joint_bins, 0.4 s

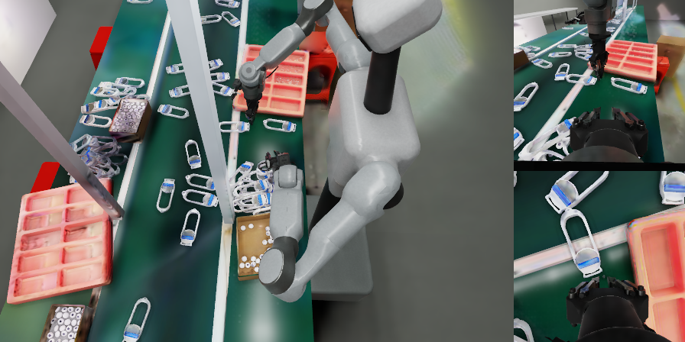R joints 19 13 -78 106 148 -35 57, 356 -369 19, 0 0 -100, -27 -96 0, 20. L joints -1 -51 78 -123 -61 22 -20, 269 -141 108, 21 -79 -58, -97 -26 0, 27. Camera 306 632 1272, 1 -51 -86, -100 -3 0

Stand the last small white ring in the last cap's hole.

135 129 121 128 128 129 127 58 127 128 130 128 127 127 128 79
